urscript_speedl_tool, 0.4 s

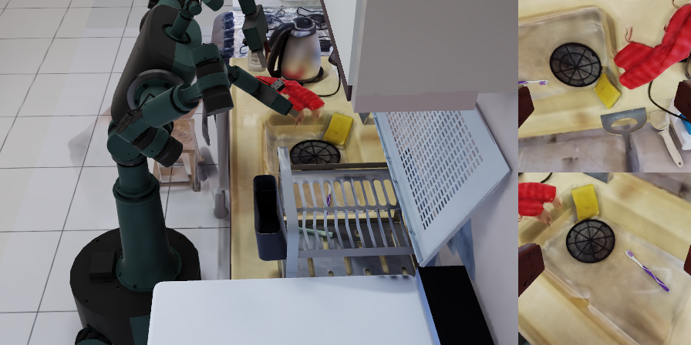R 70 1041 1537, 56 70 44, 62 0 -78, 86. L 21 1042 1820, 30 95 -3, 13 -1 99, 86. Base. Head 20 49. Camera 1270, 0 64 77, 100 0 0

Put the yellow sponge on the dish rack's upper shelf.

speedl(in_tool([0.000, 0.000, 0.000, 0.00, 0.00, 0.00]), a=5) # right
rq_move(0) # right
speedl(in_tool([0.000, 0.000, 0.000, 0.00, 0.00, 0.00]), a=5) # left
rq_move(0) # left
set_base([0.017, 0.006, 0.004])
set_head([0.00, 0.00])
